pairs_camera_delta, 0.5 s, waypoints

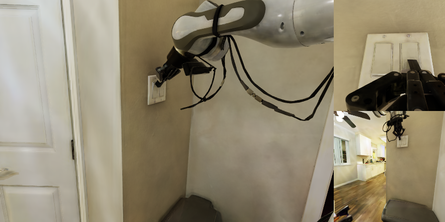R -31 -110 845, -52 60 60, -64 19 -74, 0. Camera 663, 2 -96 -27

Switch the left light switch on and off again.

position x=-8 y=+1 z=+5 rotation rx=-0.9 ry=+1.5 rz=-1.1 grip=+1
